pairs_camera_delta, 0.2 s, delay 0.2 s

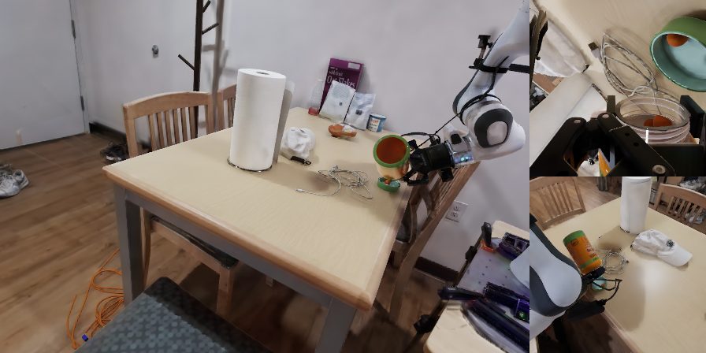R 391 -21 966, -91 26 33, 14 93 -34, 62. Camera 408, 14 -89 -43

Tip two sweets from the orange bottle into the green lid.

position x=+2 y=-11 z=-15 rotation rx=+17.3 ry=-4.8 rz=-6.1 grip=-41
